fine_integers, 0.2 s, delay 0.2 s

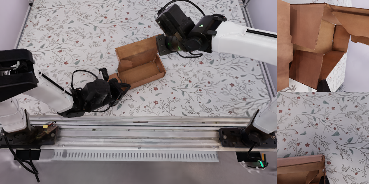R 306 -86 181, 61 20 -76, 34 -94 2, 0. L 191 46 55, 60 -68 -43, 18 -40 90, 0. Camera -179 13 750, 45 -1 -90, 1 -100 2
30607,-8596,18073,-28153,-4980,-10367,23,19118,4615,5491,19662,6022,5380,0

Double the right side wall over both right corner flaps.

33964,-6883,17389,-29006,-5869,-7786,0,18888,5055,4715,19929,6094,5416,0
